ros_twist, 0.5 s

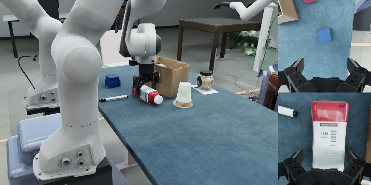R 404 83 42, 1 -1 -100, 98 19 1, 85. L 319 370 297, 0 0 -100, -100 -1 0, 85. Camera -143 -932 518, 41 83 -38, 90 -44 1

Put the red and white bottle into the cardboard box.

right_twist: {linear: {x: 0.000, y: 0.000, z: 0.000}, angular: {x: 0.00, y: 0.00, z: 0.00}}
right_gripper: {position: 0.085}
left_twist: {linear: {x: 0.000, y: 0.000, z: 0.000}, angular: {x: 0.00, y: 0.00, z: 0.00}}
left_gripper: {position: 0.085}
